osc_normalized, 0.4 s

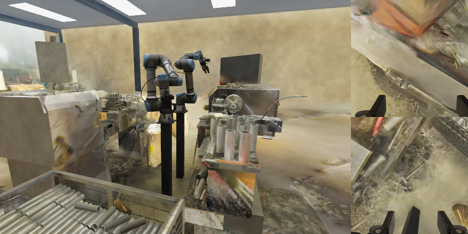R 161 -691 1065, 14 1 -99, -82 -56 -12, 57. L 280 664 1395, 42 22 -88, 51 -86 3, 88. Camera 615 -2063 1384, -27 94 -22, 96 28 0

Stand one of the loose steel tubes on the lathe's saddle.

[-0.359, -0.534, -0.424, 0.017, 0.070, -0.274, -0.28, -0.133, 0.507, 0.037, -0.002, -0.003, 0.185, -1.00]
